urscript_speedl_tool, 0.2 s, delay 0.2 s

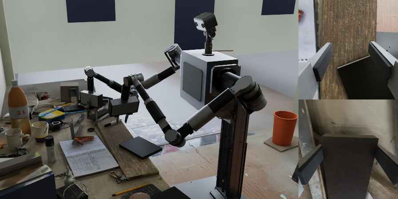R -372 813 1904, -2 100 -2, -86 0 51, 59. L -152 709 1589, -16 91 39, 92 -2 40, 43. Base. Camera 849, 0 34 94, 100 0 0

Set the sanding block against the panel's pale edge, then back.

speedl(in_tool([0.000, 0.000, 0.000, 0.00, 0.00, -0.01]), a=5) # right
rq_move(202) # right
speedl(in_tool([0.006, -0.004, 0.000, 0.00, 0.00, 0.03]), a=5) # left
rq_move(119) # left
set_base([0.000, 0.000, 0.00])
